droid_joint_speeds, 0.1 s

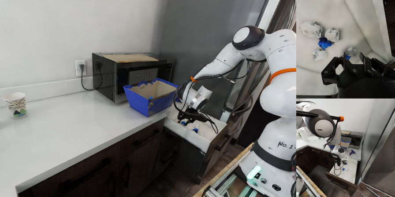R joints -37 49 25 -125 51 191 -40, 513 -153 -113, 27 5 -96, 54 82 19, 59. Camera -27 661 496, 70 -57 -43, -58 -80 13

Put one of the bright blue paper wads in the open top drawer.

[0.21, -0.87, -0.24, -0.51, 0.09, -0.41, 0.15, 0.24]
